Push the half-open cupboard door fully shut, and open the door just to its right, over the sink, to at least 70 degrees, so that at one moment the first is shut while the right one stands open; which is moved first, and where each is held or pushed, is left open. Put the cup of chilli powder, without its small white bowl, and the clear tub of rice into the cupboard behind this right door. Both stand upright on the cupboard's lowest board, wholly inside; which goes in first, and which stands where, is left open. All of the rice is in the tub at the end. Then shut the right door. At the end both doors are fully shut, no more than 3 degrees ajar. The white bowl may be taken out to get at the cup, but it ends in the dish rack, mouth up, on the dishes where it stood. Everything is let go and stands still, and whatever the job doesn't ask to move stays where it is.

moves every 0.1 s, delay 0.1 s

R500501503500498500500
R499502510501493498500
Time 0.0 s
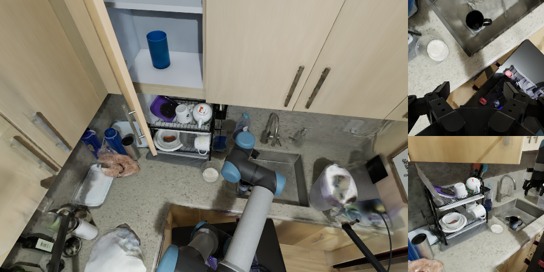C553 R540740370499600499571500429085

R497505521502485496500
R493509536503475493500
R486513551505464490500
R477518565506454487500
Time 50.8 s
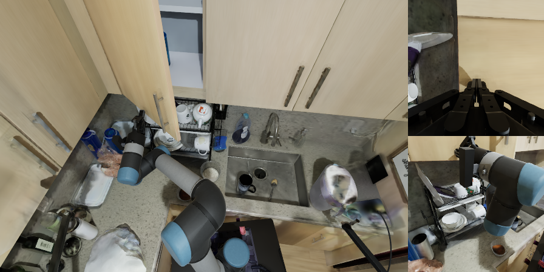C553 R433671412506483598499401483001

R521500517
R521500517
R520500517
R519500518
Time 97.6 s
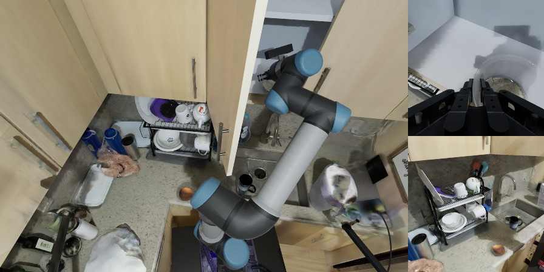C553 R563641437484570569594490532011

R494503526
R498502513
R500501506
R501501504
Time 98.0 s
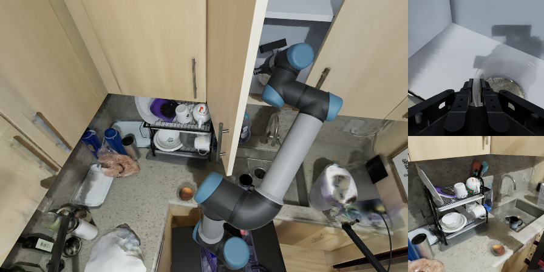C553 R560641445484569570594490531011

R501501502
hold
hold
hold
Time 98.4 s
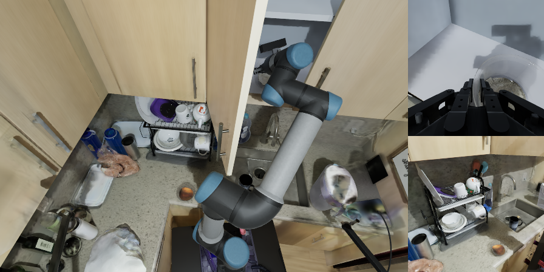C553 R560642446484569570594490531011

hold
R500506501
R501511503
R501514503
R500514503
R500512502
R499508501
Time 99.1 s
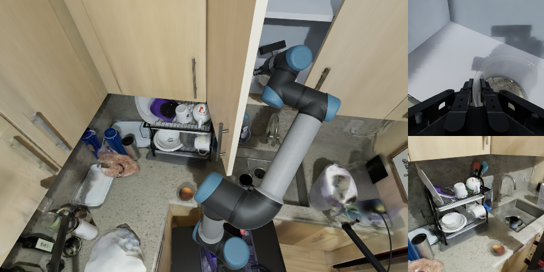C553 R561644447484569570594490531011

R499506501
R499504500500500500514
R499503500500500500514
R499503499500500500514
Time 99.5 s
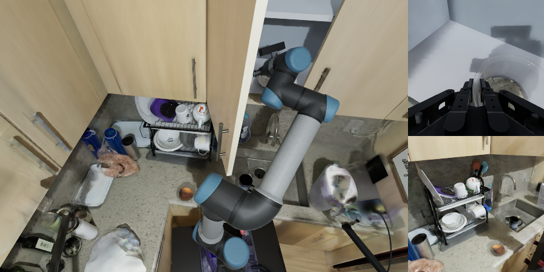C553 R561646448484569571594489531011

R499502499500500500514
R499502499499500500513
R499502499
R499501499
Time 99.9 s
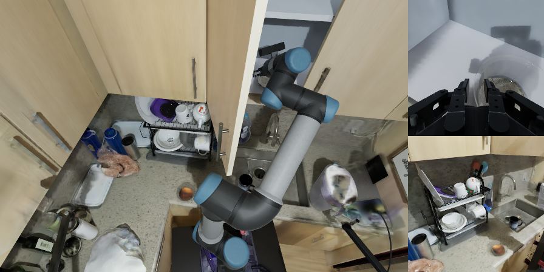C553 R561646448485569571594489531025

hold
hold
hold
hold
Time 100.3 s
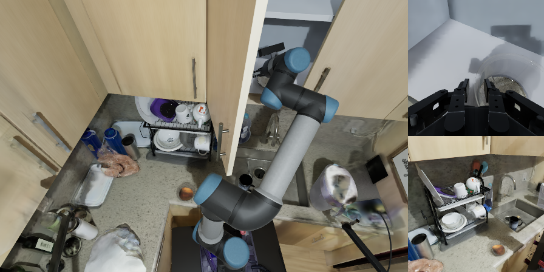C553 R561646447485570570594490531025

hold
R501495496
R502491492
R503488488
R503485485
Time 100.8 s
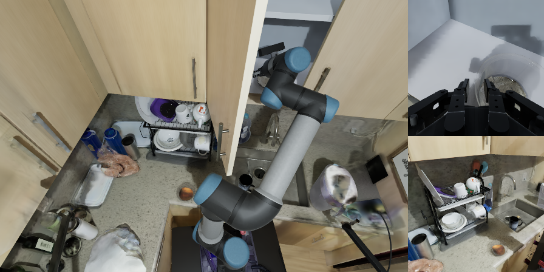C553 R561646447484570570594490531025

R504483483
R504482483
R504482482
R504482482
